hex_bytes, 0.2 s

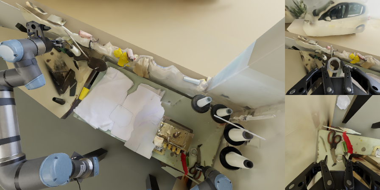R 404 1083 -233, 7 100 3, -96 6 26, 57. L -455 716 476, 7 77 64, 99 1 -12, 49. Camera 1215, 0 97 24, 100 0 0

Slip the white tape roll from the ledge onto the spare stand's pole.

8097E59697EC8048565BC804803801800800800E48
